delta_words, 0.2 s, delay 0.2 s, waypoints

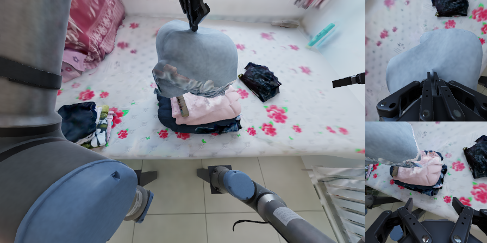R 487 225 235, -31 88 36, 92 18 36, 88. L 45 195 452, 20 92 33, 59 15 -79, 9. Camera 761, 3 92 40, 100 -3 0

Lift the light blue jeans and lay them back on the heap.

R right 0 tipaway 0 L left 8 up 11 away 2 tipaway 0 close 9
